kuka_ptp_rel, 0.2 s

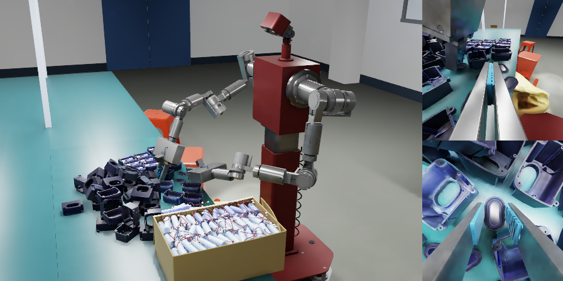R joints 163 -111 36 20 -143 64 18, 559 -52 28, 40 15 -90, 36 -93 0, 30. L joints -97 -86 132 -91 -64 31 59, 435 -8 60, 36 -90 -24, -93 -37 0, 0. Camera 943 1681 840, -32 -88 -34, -94 34 0

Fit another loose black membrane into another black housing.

R: PTP_REL {A1 0.50, A2 0.36, A3 0.02, A4 1.33, A5 0.12, A6 1.37, A7 0.43}
R: GRIP(22.0)
